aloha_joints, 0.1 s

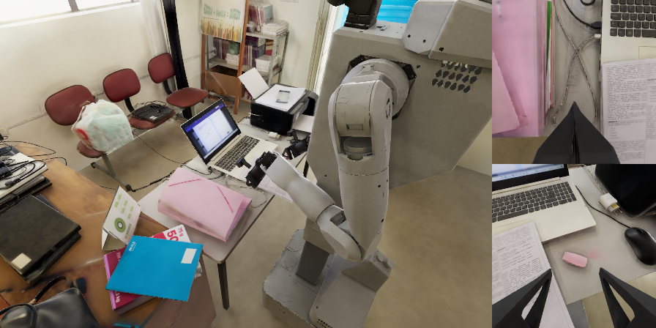R joints 36 -19 11 119 -36 -26 -39, 343 -252 79, 68 -19 -70, -28 -96 0, 77. L joints -20 5 -22 -113 41 54 -53, 385 82 81, 45 5 -89, 10 -99 0, 0. Camera -76 785 939, 42 -62 -66, -82 -57 1
[-0.354, 0.082, -0.388, -1.976, 0.722, 0.943, -0.918, 0.00, 0.627, -0.340, 0.192, 2.070, -0.623, -0.450, -0.677, 0.85]

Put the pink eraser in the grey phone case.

[-0.352, 0.087, -0.383, -1.977, 0.725, 0.944, -0.913, 0.00, 0.622, -0.334, 0.192, 2.065, -0.624, -0.449, -0.679, 0.86]
